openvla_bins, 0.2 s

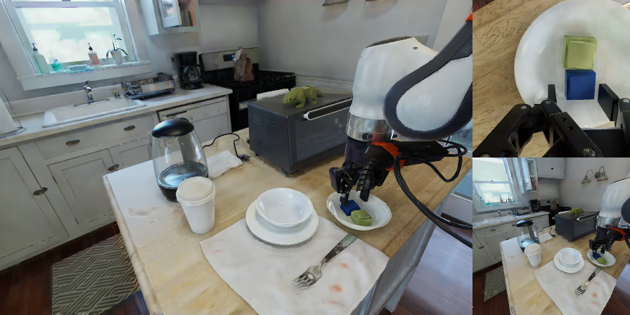R 289 100 560, 8 88 48, -98 15 -12, 49. Camera 413, -7 -88 -47

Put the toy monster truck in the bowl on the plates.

151 103 141 126 107 117 160
